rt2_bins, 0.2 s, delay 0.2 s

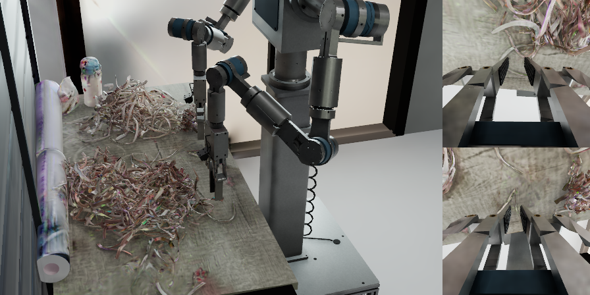R 285 -30 76, 0 1 -100, -24 -97 -1, 19. L 330 319 85, 1 0 -100, 6 -100 0, 32. Base. Camera 716 1716 1109, -24 -82 -52, -96 28 0

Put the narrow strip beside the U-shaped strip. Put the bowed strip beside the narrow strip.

0 128 128 130 128 128 128 199 125 131 127 128 128 130 165 128 128 128
